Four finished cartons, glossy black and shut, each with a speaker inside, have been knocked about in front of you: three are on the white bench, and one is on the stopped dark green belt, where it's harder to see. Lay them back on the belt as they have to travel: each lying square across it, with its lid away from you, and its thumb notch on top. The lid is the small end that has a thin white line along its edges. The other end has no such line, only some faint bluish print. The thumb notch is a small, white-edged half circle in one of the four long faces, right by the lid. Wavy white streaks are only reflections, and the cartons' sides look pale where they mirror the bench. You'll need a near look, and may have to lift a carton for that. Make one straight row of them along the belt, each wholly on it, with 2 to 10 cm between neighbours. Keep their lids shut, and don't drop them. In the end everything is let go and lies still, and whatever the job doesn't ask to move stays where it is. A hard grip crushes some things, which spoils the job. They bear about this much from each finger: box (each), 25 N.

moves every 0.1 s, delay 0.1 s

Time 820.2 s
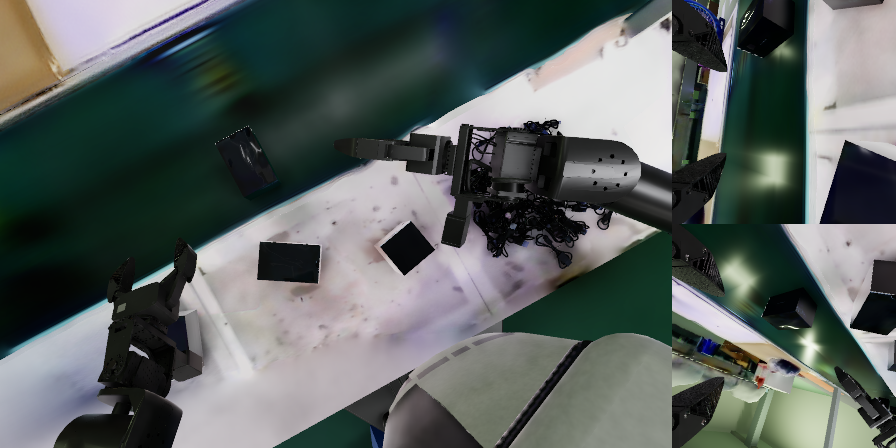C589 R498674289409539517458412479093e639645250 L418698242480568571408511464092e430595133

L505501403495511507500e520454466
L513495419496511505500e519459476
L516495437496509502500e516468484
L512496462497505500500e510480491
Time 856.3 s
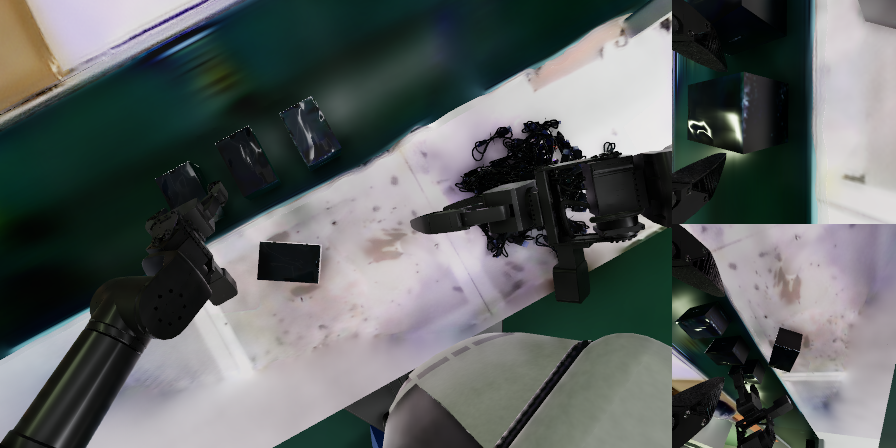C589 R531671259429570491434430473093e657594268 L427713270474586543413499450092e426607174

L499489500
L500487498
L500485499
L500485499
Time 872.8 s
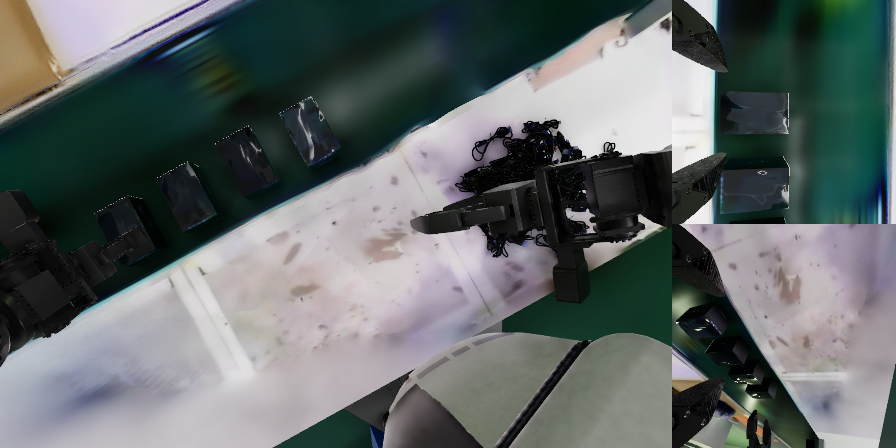C589 R531671259429570491434430473093e657594268 L404691245487597522586500550092e423593161

hold
hold
hold
hold
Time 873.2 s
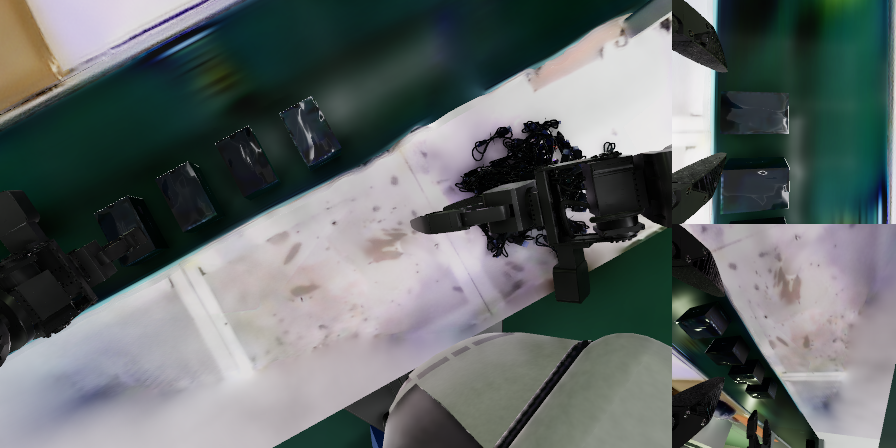C589 R531671259429570491434430473093e657594268 L404691245487597522586500550092e423593161

done
